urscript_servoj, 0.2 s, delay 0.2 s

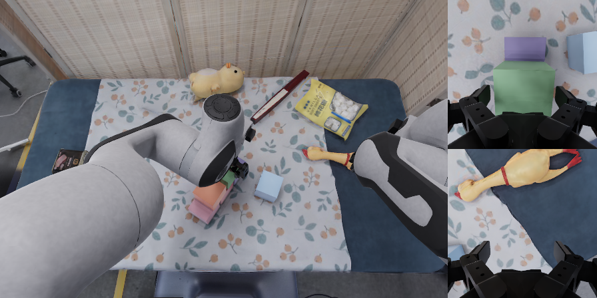R joints -21 -10 2 -145 0 135 -31, 419 -394 195, 0 -1 -100, -55 -84 1, 85. L joints -19 10 -10 -130 3 141 -43, 469 -4 135, 0 0 -100, -55 -84 -1, 85. Camera 201 -17 873, 40 2 -91, 1 -100 -2
servoj([-0.3743, -0.1737, 0.0386, -2.5340, -0.0020, 2.3558, -0.5357]) # right
rq_move(0) # right
servoj([-0.3327, 0.1770, -0.1686, -2.2754, 0.0589, 2.4537, -0.7446]) # left
rq_move(0) # left

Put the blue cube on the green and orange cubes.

servoj([-0.3893, 0.1122, -0.2146, -2.1658, 0.0341, 2.2731, -0.9005]) # left
